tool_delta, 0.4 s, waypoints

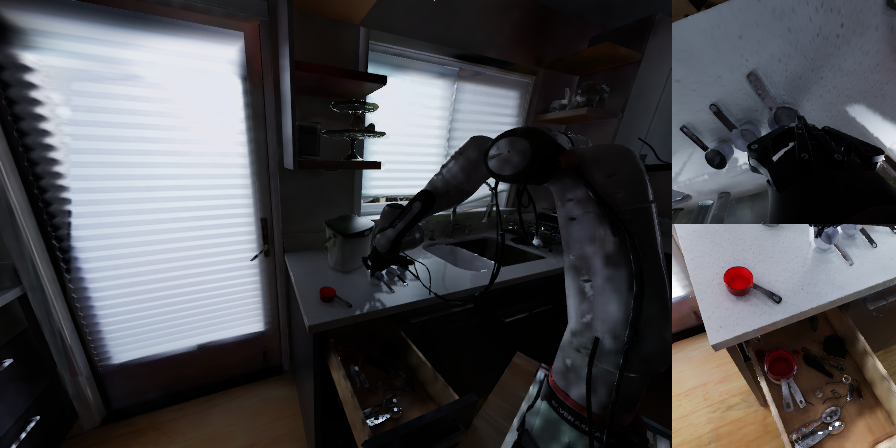R 167 477 876, -15 95 27, -99 -14 -4, 3. Camera 525, 0 27 96, 100 -1 0

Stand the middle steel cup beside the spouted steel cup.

R504498500500501500497
